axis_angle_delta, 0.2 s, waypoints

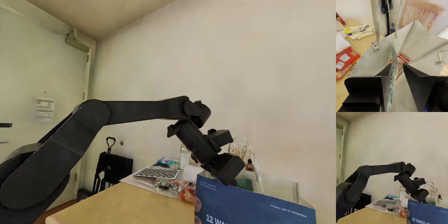R 456 -284 254, 31 -61 -73, -88 -48 3, 25. Camera 72 -258 398, 92 37 9, 37 -93 3

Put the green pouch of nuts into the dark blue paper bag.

position: 0.0 0.0 -0.2; rotation: -0.75 -0.16 0.64 0.8
